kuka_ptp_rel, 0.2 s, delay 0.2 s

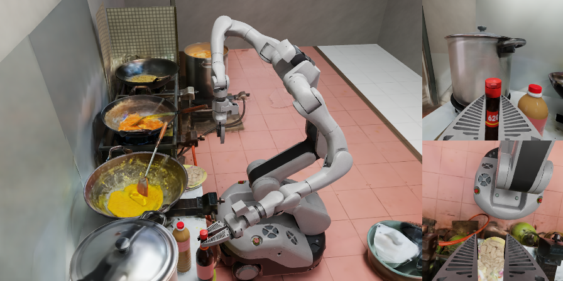R joints 70 -41 -136 -135 -8 11 56, 305 -105 244, -1 0 -100, -15 99 0, 59. L joints 90 23 -30 -107 -37 0 1, 464 607 255, 92 34 -19, 34 -94 0, 25. Camera 534 1568 1382, -9 -82 -56, -99 11 0

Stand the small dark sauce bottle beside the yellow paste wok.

R: GRIP(60.1)
L: PTP_REL {A1 -0.01, A2 0.02, A3 0.02, A4 0.07, A5 -0.01, A6 -0.11, A7 -0.01}
L: GRIP(0.0)
